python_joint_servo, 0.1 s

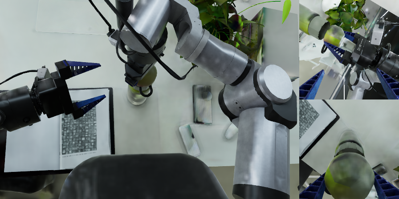R joints -85 -36 54 -83 -80 104 -76, 400 -77 254, 0 1 -100, 77 -64 0, 80. L joints -3 36 1 -129 96 53 20, 343 45 345, 42 -89 -17, 51 8 85, 102. Camera 145 -4 933, 25 -13 -96, -4 -99 12
right.servo_j([-1.486, -0.628, 0.946, -1.452, -1.397, 1.814, -1.332])
right.gripper.move(0.080)
left.servo_j([-0.047, 0.632, 0.016, -2.249, 1.679, 0.930, 0.349])
left.gripper.move(0.102)

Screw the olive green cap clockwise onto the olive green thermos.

right.servo_j([-1.482, -0.619, 0.954, -1.439, -1.387, 1.803, -1.338])
right.gripper.move(0.039)
left.gripper.move(0.103)
